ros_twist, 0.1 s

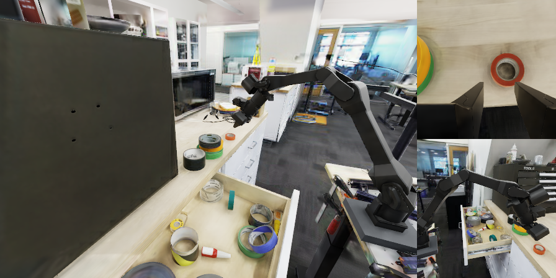R 481 -287 91, 52 -14 -84, -27 -96 -1, 29. Camera 376 479 383, 27 -86 -44, -95 -32 2

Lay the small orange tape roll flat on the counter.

finished: true
